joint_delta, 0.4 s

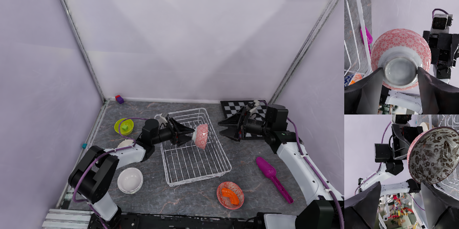R joints 1 76 64 -18 -58 59, 316 -134 310, 43 86 -26, -4 -27 -96, 59. L joints -27 95 48 40 35 -89, 336 -12 225, 45 -89 -11, 11 -7 99, 48. Camera -120 47 885, 65 3 -76, 5 -100 0

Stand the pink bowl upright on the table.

R506503503504497505501 L504494497558528491483
